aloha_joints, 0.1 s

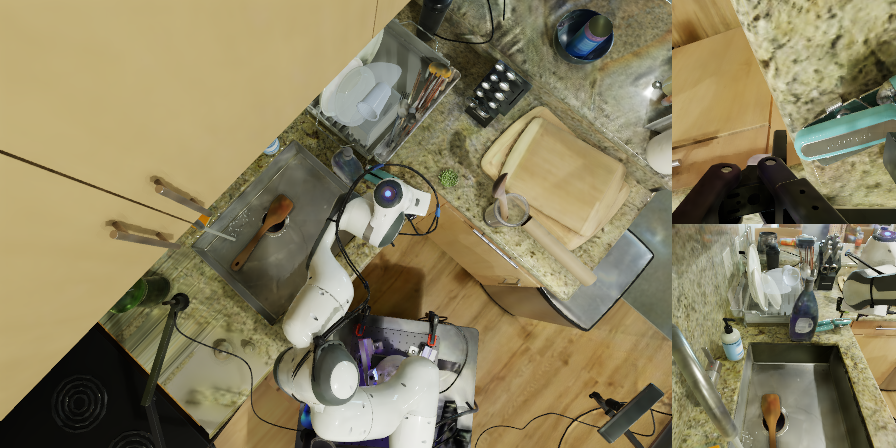R joints -93 -52 100 -126 51 134 32, 568 48 248, 17 -25 -95, 82 58 -1, 62. Camera 299 228 1504, 13 2 -99, 12 -99 -1
[-1.623, -0.904, 1.744, -2.206, 0.885, 2.341, 0.550, 0.70]

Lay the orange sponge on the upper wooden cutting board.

[-1.545, -0.890, 1.735, -2.242, 0.888, 2.337, 0.576, 0.69]
